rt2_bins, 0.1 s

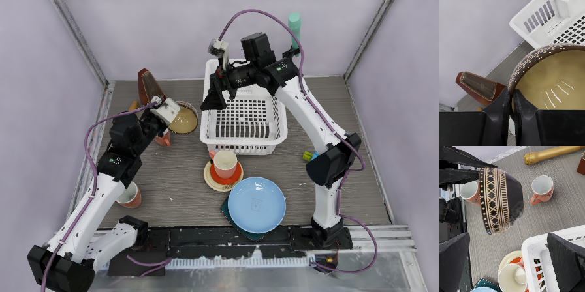R 344 59 348, 6 93 -37, 93 -19 -32, 89. L 326 182 321, 88 -45 -13, -45 -74 -50, 6. Camera -176 16 958, 50 1 -87, -1 -100 -2

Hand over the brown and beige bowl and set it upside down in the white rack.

0 129 130 129 129 126 129 0 128 128 128 127 128 129 255
